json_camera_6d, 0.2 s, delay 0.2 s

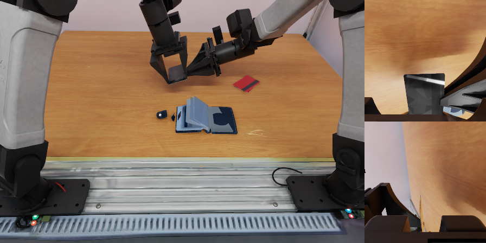R 18 -143 628, -94 24 24, 34 69 64, 9. L -18 -126 606, 31 68 67, 95 -22 -22, 51. Camera 425, 2 -70 -71
{"right": {"position": [0.018, -0.143, 0.628], "rotation": [0.011, -0.683, 0.730, 0.343, 0.688, 0.639], "gripper": 0.009}, "left": {"position": [-0.018, -0.126, 0.606], "rotation": [0.003, -0.701, 0.713, 0.952, -0.216, -0.216], "gripper": 0.051}}

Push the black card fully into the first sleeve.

{"right": {"position": [0.015, -0.151, 0.629], "rotation": [0.016, -0.693, 0.720, 0.337, 0.682, 0.649], "gripper": 0.010}, "left": {"position": [-0.018, -0.125, 0.606], "rotation": [0.003, -0.701, 0.713, 0.952, -0.216, -0.216], "gripper": 0.048}}
